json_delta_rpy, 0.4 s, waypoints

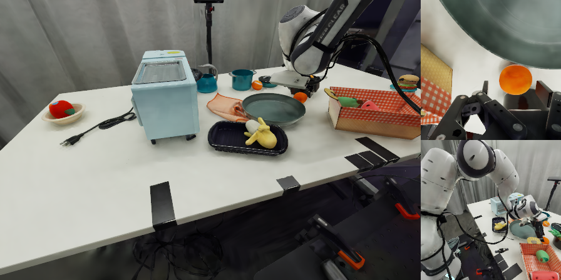R 627 -258 50, 6 -51 -86, 95 28 -10, 74. Camera 140 393 375, 72 -31 -62, -42 -91 -3

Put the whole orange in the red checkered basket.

{"arm": {"position": {"x": 11.8, "y": -15.8, "z": -27.0}, "rotation": {"roll": 0.3, "pitch": -1.5, "yaw": 0.5}}}
